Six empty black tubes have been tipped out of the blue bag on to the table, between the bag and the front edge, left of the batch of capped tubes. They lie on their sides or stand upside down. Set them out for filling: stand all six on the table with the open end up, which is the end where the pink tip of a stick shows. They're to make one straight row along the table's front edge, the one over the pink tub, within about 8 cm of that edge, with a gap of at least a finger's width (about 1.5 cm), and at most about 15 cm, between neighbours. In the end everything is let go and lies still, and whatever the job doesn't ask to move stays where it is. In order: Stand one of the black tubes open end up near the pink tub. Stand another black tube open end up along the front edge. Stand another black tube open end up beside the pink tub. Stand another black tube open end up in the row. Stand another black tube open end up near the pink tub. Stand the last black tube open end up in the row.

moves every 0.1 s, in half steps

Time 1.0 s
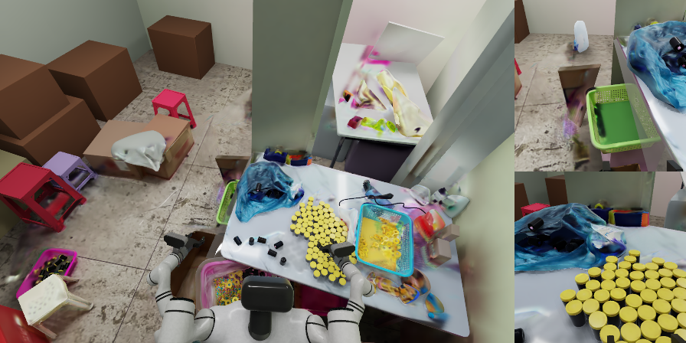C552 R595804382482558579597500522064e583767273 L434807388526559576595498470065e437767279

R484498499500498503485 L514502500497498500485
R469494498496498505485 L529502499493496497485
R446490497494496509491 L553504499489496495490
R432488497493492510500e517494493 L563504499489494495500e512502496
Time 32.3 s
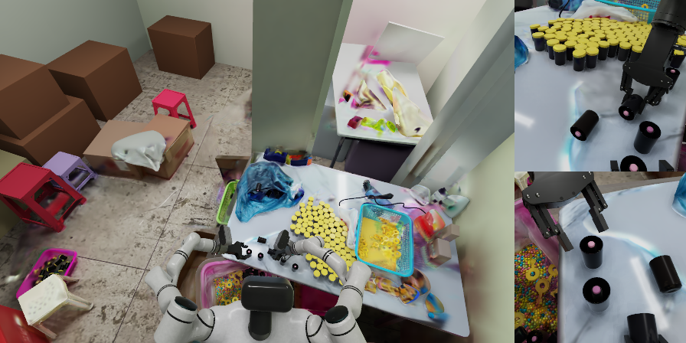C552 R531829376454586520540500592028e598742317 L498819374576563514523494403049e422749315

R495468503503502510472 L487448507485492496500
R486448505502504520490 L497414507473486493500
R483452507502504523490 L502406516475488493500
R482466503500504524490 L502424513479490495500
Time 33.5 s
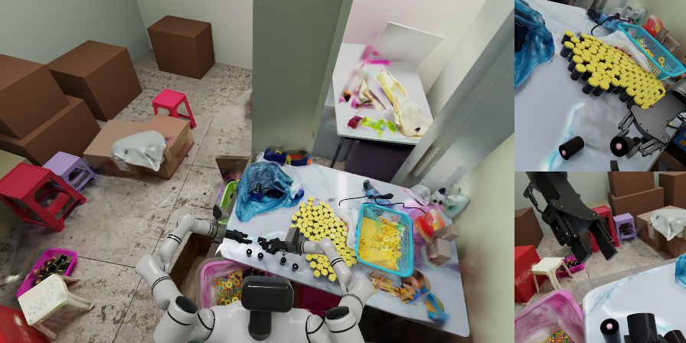C552 R518809378419553525539518590028e598750308 L500790378580560507543451424049e417738322

R487484502499502513490e485516493 L498502501480484500500
R488484501499502513490 L498502501469478498500
R487488499501500512490 L500500500472480498500
R490488503501500512490 L499500498474480499500
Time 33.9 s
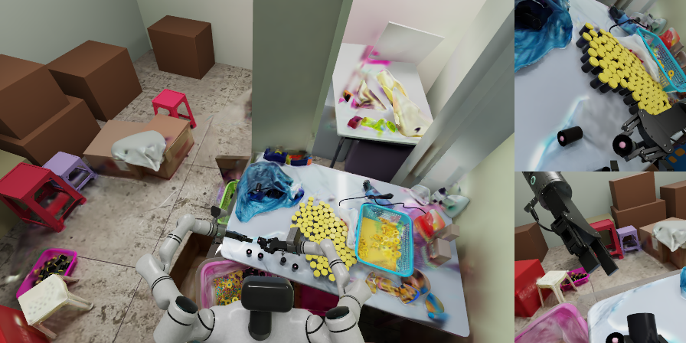C552 R516807378415546525538521590028e595753308 L500790378580560507553437443049e417737323

R490488503500502510490 L499500498474480499500
R491488501499502508490 L497502500479484498500
R494490502500500507490 L498502501460470496500
R495492503500500507490 L498502501435452495500
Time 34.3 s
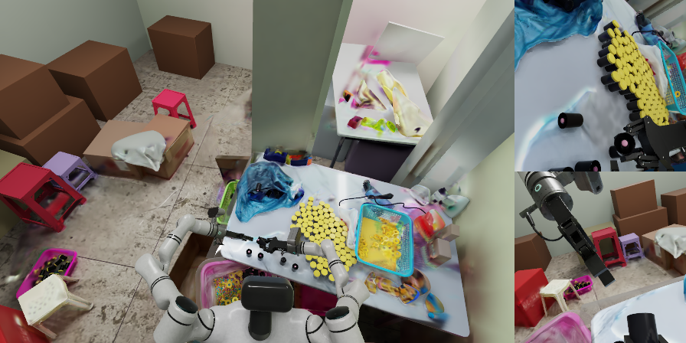C552 R515805378413542525537523590028e594753308 L500790377580560507560424475049e416736322

R495492503 L497502502453466497500
R498496501 L497500502477482499500
R500496503 L498500501490492500500
Le503508498
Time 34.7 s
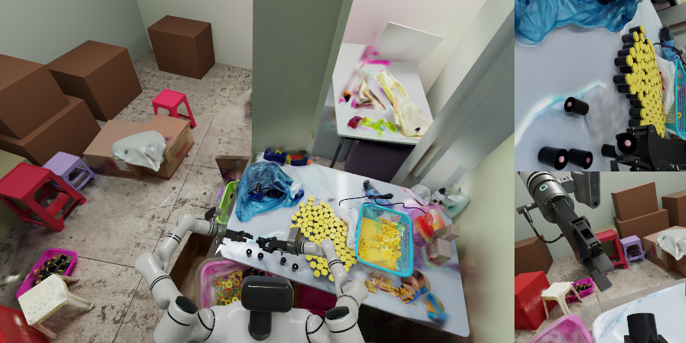C552 R514805378412541525537524590028e593753308 L500790378580560507560420496049e416736323

hold
hold
hold
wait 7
L508506501
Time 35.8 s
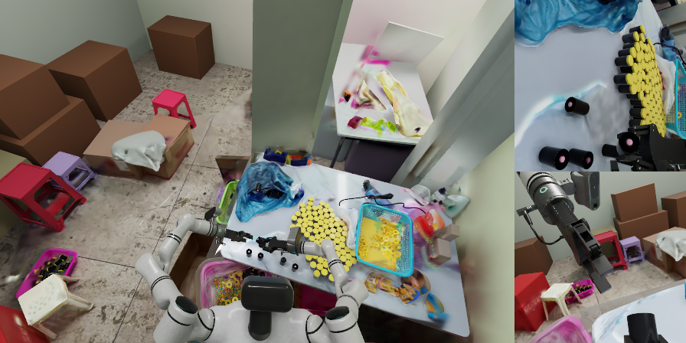C552 R514804378412541525537524590028e593753308 L500791378580560507560420496049e417737323

L518514502
L540526504
L556538502
L542526500
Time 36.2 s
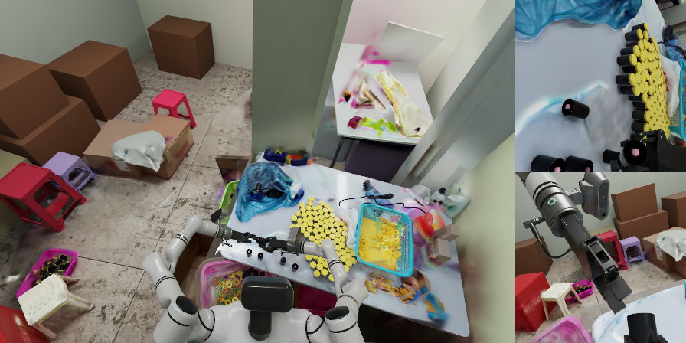C552 R514804378412541525537524590028e593753308 L507796378580560507560420497049e422740324

L537524500
L543532506
L543528499
L529516499
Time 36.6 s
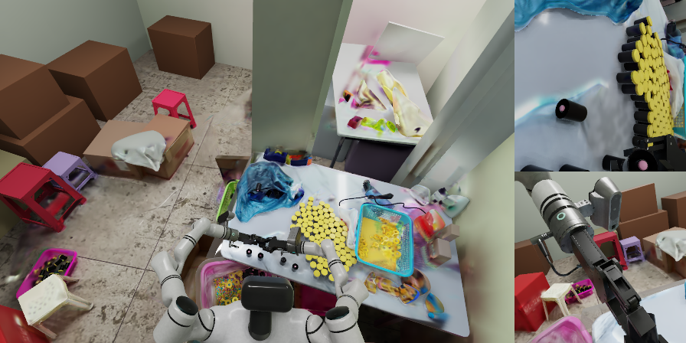C552 R514804378412541525537524590028e593753308 L514801379580560507560420497049e427742326

L514508502501500502495
L507504500501500502495
L504500499501500502460
L502500499500500500460
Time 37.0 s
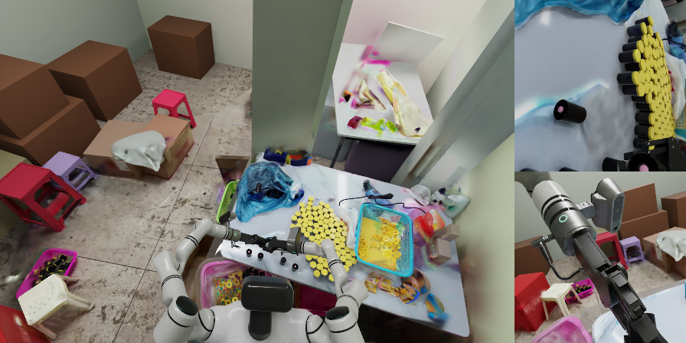C552 R514804378412541525537524590028e593753308 L515802379579561507561421497031e428742326

L500500500500502500468
L502500499500502500472
R502500499500500500522 L502500499500500500472
R502500499500500500522 L500500500502500499472
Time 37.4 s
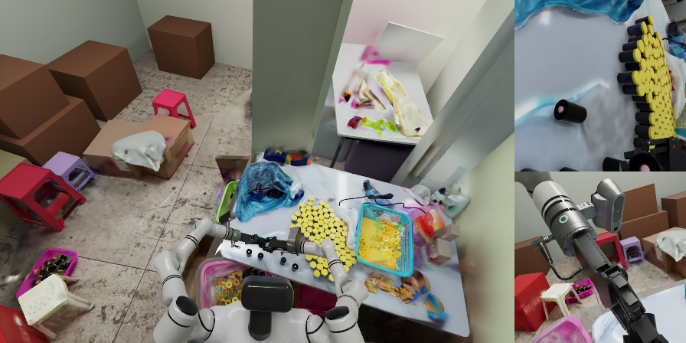C552 R514804378412541525537524590038e594753308 L515802379579561507561421496029e428742326

R514500495500500497519 L491494504
R527498490 L481490508503502500490
R541506493501500492500 L464494511512508506490
R546510496504498485500 L452502512519512509490
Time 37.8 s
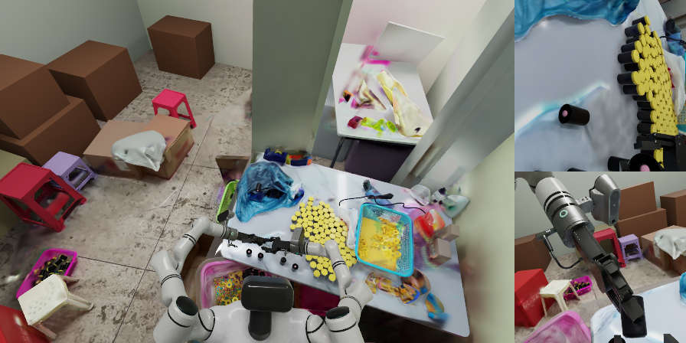C552 R520804377414543525537521590049e597752307 L511801380578562507562422489028e427741326

R534516510504498478500 L450514506524518513490
R522520524504498475500 L451524500527520513490
R513518528507496473500 L456524497528522515490
R511518526507496473500 L459524497526522516490
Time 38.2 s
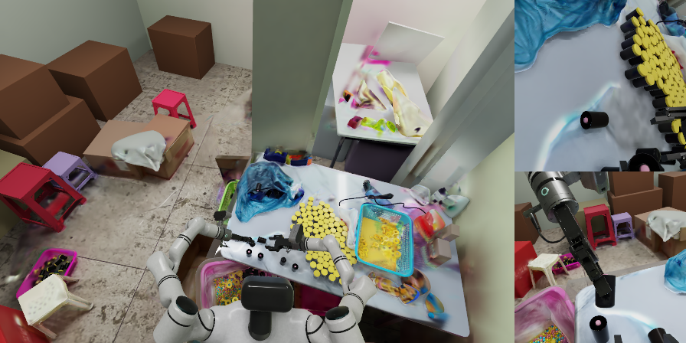C552 R524808381422557526539512591049e599748310 L502805380573568508565433464028e423740325

R509516523506494474500 L464520498528524515490
R509514523506494474500 L466520497526524516490
R508512521506494474500 L470516499525524514490
R508510519506494474500 L471514501525526514490
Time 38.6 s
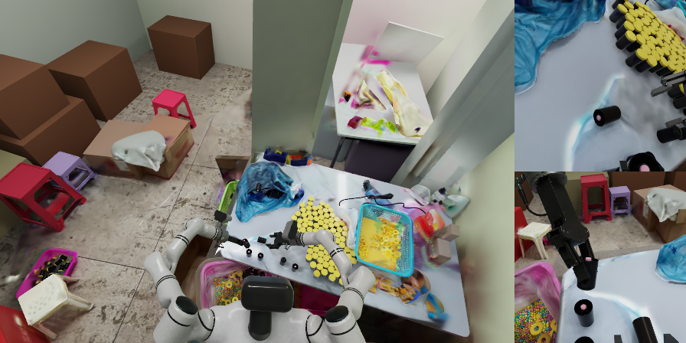C552 R525811385433570525537503593049e598743316 L496809380568573508562449441028e421739325

R507508517506494474500 L474514499525526514490
R506508515504492475500 L476514497526528516490
R507508513504492475500 L478512501523528515490
R507508513504492475500 L478510501523526515490
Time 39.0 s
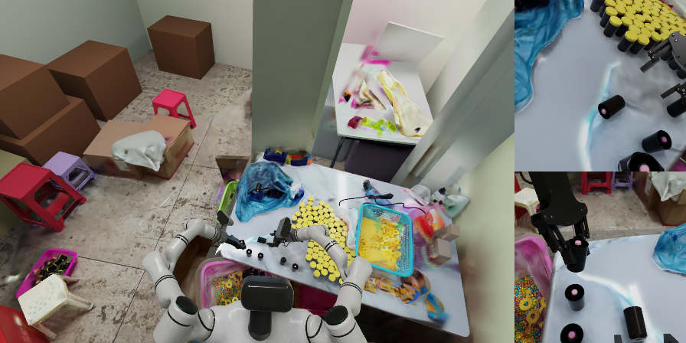C552 R526813388445580524532494594049e596738322 L492812379561578509553468421028e420738325

R505506511504492478500 L481508501523528515490e499500498
R504504509502494479500 L483508500520528515490e501500502
R503502505501496487500 L493504500511516509490
R502500503501498494500 L494504499513518508490
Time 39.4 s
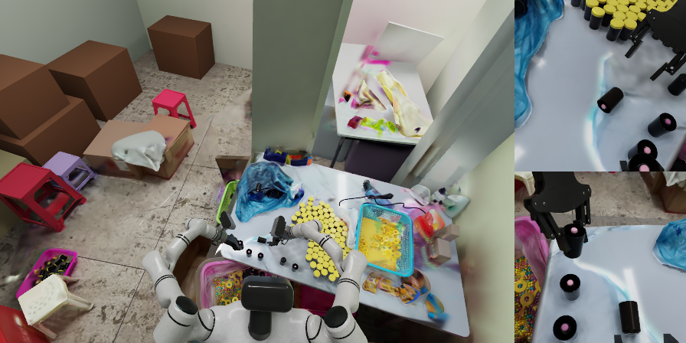C552 R527813389454586523528490595049e593734326 L490813379556582509541482410028e420738325

R506504501 L488506501519526513490
L488506501520528515490
L490504503518528514490
L490502503511520509490
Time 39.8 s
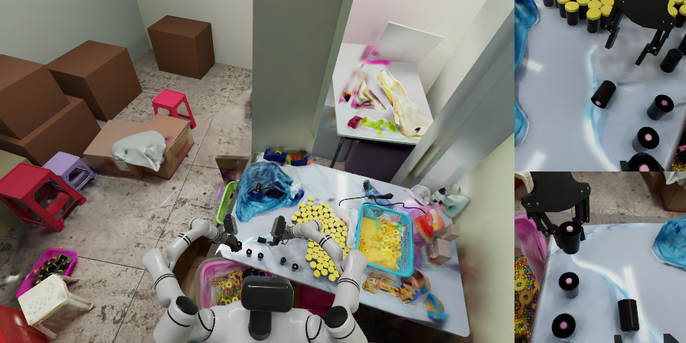C552 R527813389454586523528490595049e592734326 L488814379550586510523497403028e420736326

L494500502506512505490
L493502500
L496500501
L496500501
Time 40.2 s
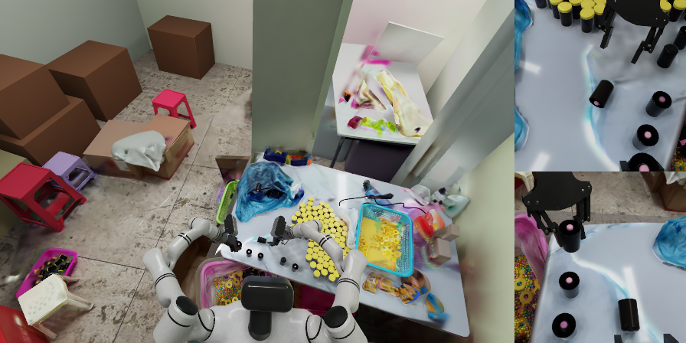C552 R527814389454586523528490595049e592734326 L488814379549587509520499402028e420736326

L496500501
hold
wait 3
R494510502 L500516500
R489518505 L500530500
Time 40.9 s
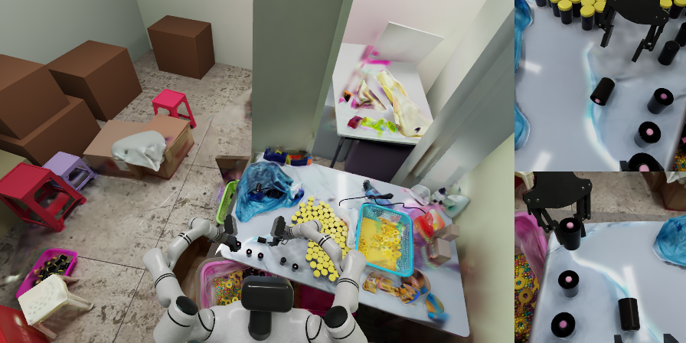C552 R527815389455586523528490595049e591734327 L487816379549587510519500402028e421737326

R475538510500498500500 L502552499
R466554514 L503564498
R469534505 L504542495
R469530505 L507524495
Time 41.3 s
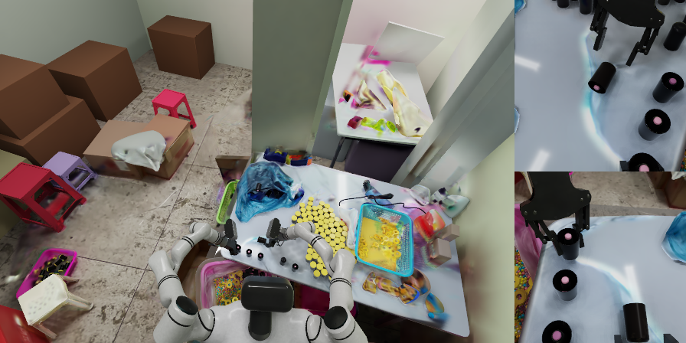C552 R523824392455587522527489596049e582738328 L487825379548587509519500402028e424741325

R469542515 L506520501
R470538509 L504516499
R473522504 L506506498
R485510503501502502494 L504500499502498499514
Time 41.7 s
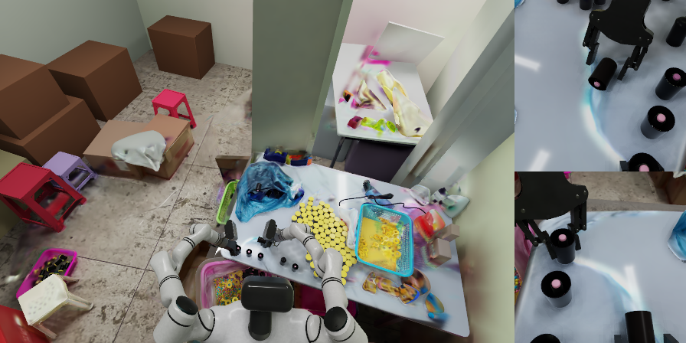C552 R519830393455586522527489596048e573739329 L487828379549587510520500402029e425742325

R491504501500502500494 L504500499502498499512
R498500501500500500460 L497494500500500500520
R498498501500500500460 L493486500500500500513
R496486501500500503468 L492460499501496492507
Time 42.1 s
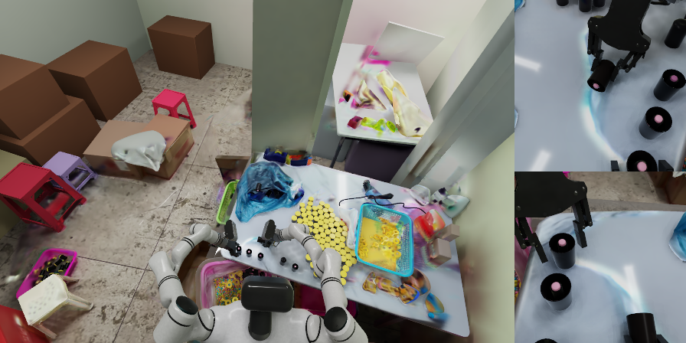C552 R518830393455586522527489596028e573739329 L487825379550586510520500402048e423741324

R498474501501500504472 L489440495503492483500
R502458496503500510472 L500430493504488475500
R505446489503500518472 L516426488505484469500
R506448478504500529490 L530426486504482465500
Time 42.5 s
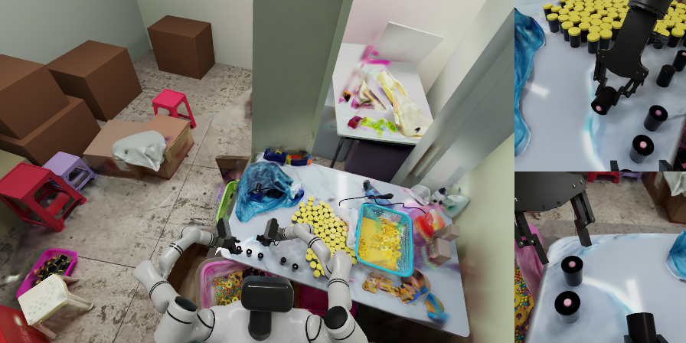C552 R516821391445580523527490596028e582740326 L490810377564575518527499404049e414742316

R505452472505502538490 L534428486506484464500
R506458467504502539490 L538428485503484463500e489536437
R503458466502502538490 L538428485503486463500e499540440
R499456464502500540490 L534448486495484469500
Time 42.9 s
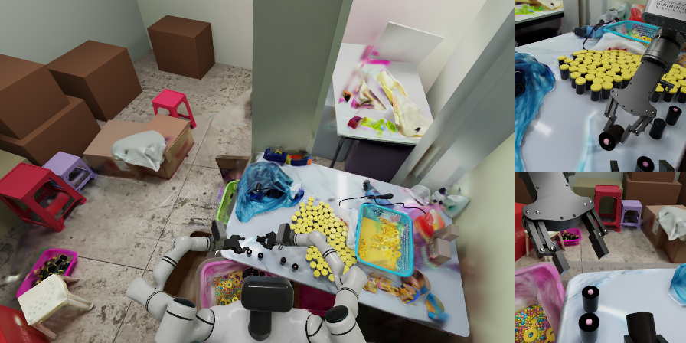C552 R516811384425561525527494596028e593747315 L497796374578557527536493407049e411748304

R496456464502500540490 L523464491486482473500
R496472473498502528490 L512478496476480480500
R498484484497500517490 L504490499472480485500
R500486493501500512490 L503496500476484490500
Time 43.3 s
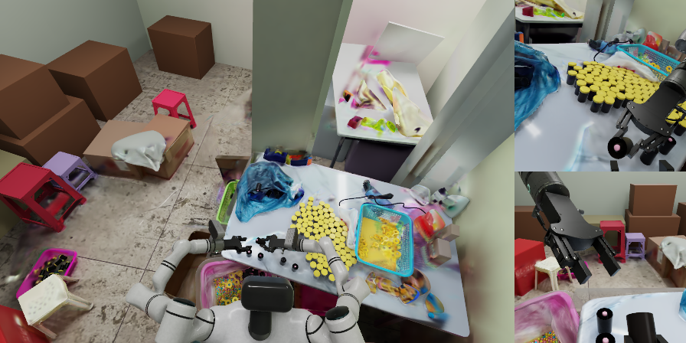C552 R515806380415547525528498596028e594752309 L499792373581551529547473416049e411750301

R498488494501500512490 L500500500474484491500
R497490492500500510490 L500498500474484491500
R498492494499500508490 L500498500483488493500
R500494497 L500498500457472484500
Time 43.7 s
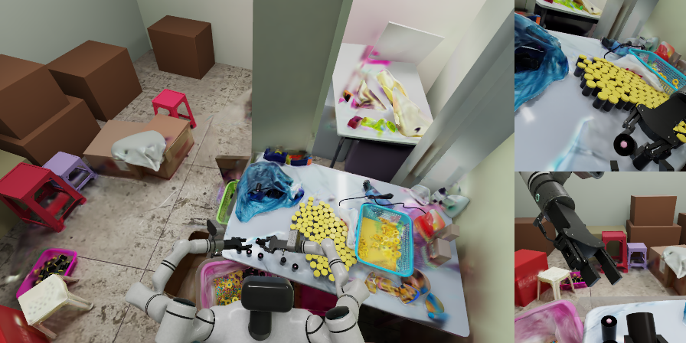C552 R515804378413542525527499596028e594753308 L499792373581551528554453431049e411749302

R500494500 L502498499424452473500
R498494501 L500498500430456474500
L501498502442462477500
L501500502465476488500
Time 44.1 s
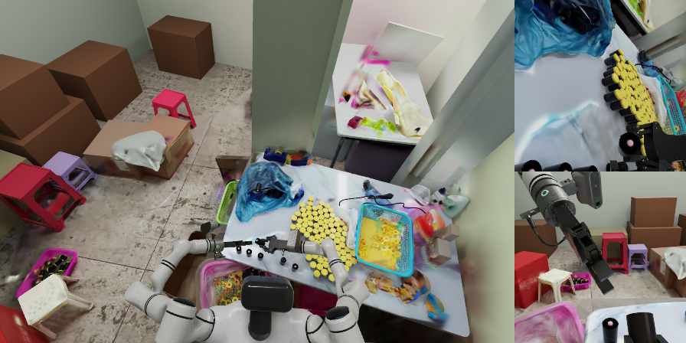C552 R515803378412541525527500596028e594753308 L499793373581551529557421479049e410748302

L500498500487492495500
Le505508497
Le507508495
hold
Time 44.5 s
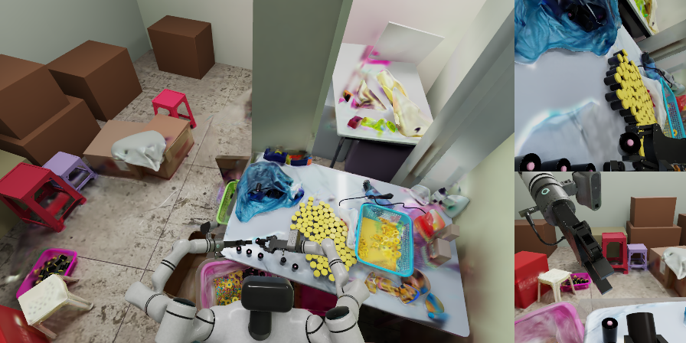C552 R515803378412542525527500596028e594753308 L499792373581551528556419483049e411749302

hold
hold
hold
L511502505
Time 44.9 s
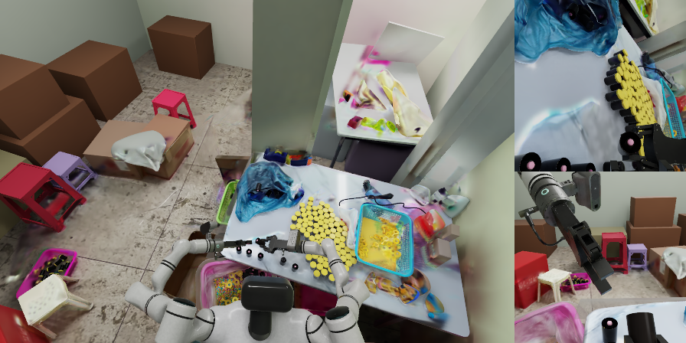C552 R515803378412542525527500596028e594753308 L499793374581551528556419484049e411749302

L519508506
L541522513
L557532518
L541518510
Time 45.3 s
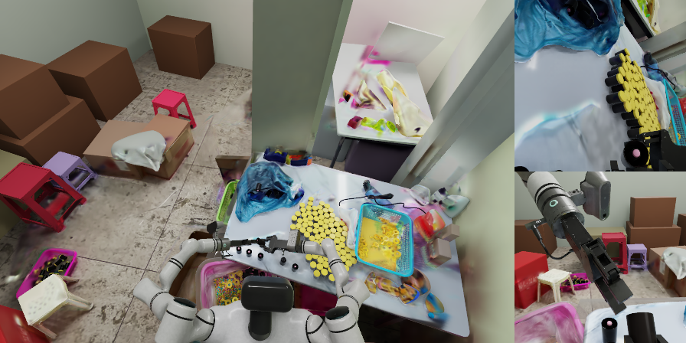C552 R515803378412541525527500596028e594753308 L507797376581551529556419484049e416751306

L537516508
L543526516500498500500
L544522510
L532512507
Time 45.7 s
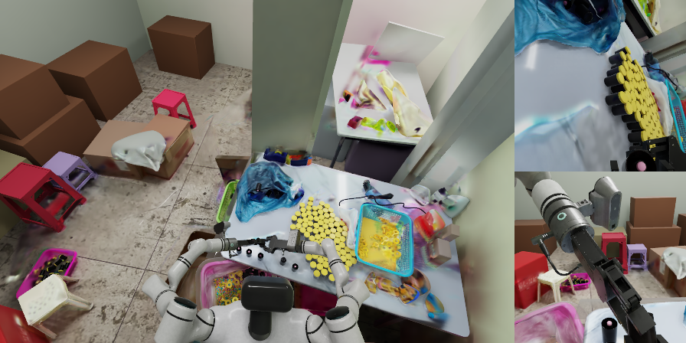C552 R515803378412541525527500596028e594753308 L514801379581550529556419484049e421754308

L515508504500500500495
L507504500500500500495
L502502499500500500460
L502500499500502500460
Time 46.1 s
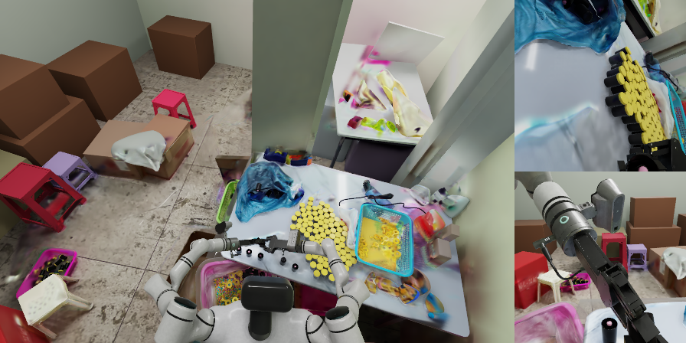C552 R515803378412541525527500596028e594753308 L515801379581550530556419484031e423754309

L500502497500502500467
L502500496500502500472
R502502499500500500522 L502500496500500500472
R502500499500500500522 L503500498500500500472
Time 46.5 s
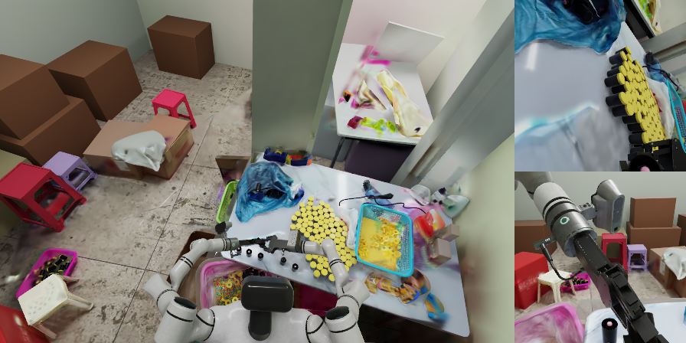C552 R515803378412541525527500596038e595753308 L515801379581550530556419484029e422754309

R515500497498502501519 L494494499
R527496493498500501505 L485490503502502503490
R546484489490502500500 L488496501509506509490
R558470488482504498500 L499504496514510512490
